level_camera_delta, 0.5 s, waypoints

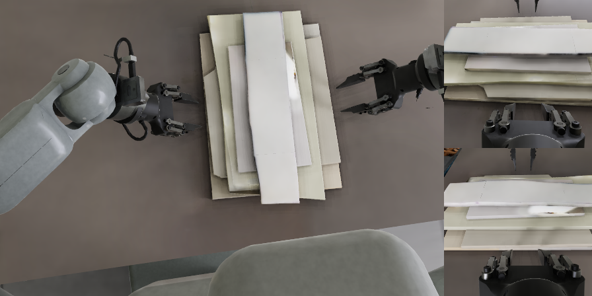R 233 1216 289, -70 71 -10, -13 0 99, 47. L -50 1214 257, 61 79 7, 11 -1 -99, 46. Camera 1250, 0 99 16, 100 0 0

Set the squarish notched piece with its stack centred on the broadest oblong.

R570451514503501478540 L429453492500500511539
